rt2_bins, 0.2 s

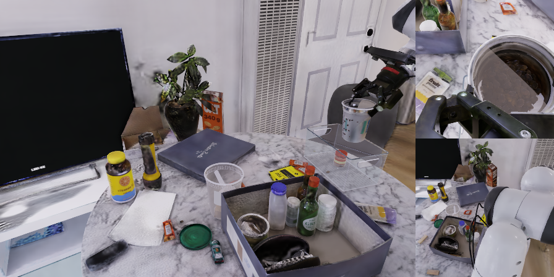R 534 -333 256, 35 61 -71, 87 -50 0, 87. Camera 261 595 596, 65 -61 -45, -70 -72 -3

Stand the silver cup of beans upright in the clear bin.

0 128 128 128 128 128 128 1
